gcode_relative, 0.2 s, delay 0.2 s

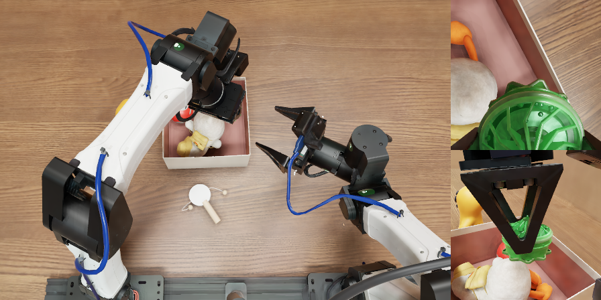R 301 -66 193, 51 85 -16, 86 -49 13, 77. L 351 20 171, 9 -31 -95, -44 -87 25, 50. Camera 29 33 895, 31 -1 -95, -1 -100 1

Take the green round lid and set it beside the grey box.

T1 G91 G1 X1.0 Y1.7 Z0.1 A0.3 B-0.4 C-0.1 S77.6
T2 G91 G1 X-1.0 Y-3.3 Z0.9 A-0.3 B0.0 C0.1 S44.0
